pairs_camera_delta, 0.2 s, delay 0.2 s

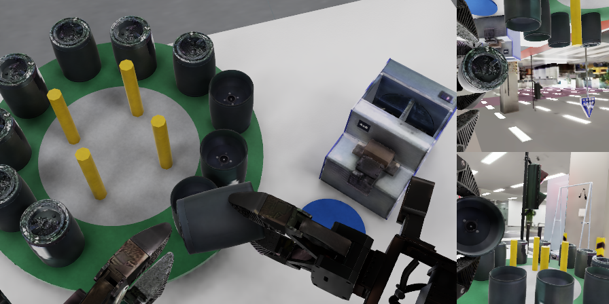R 3 70 684, -88 -38 30, 9 48 87, 69. L -55 95 660, 65 -65 39, 3 -49 -87, 87. Camera 838, 0 -50 -87

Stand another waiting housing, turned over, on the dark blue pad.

R: position x=+32 y=-13 z=+4 rotation rx=+5.5 ry=+9.8 rz=-8.7 grip=-23 | L: position x=-52 y=-30 z=+16 rotation rx=+3.8 ry=-9.1 rz=+8.7
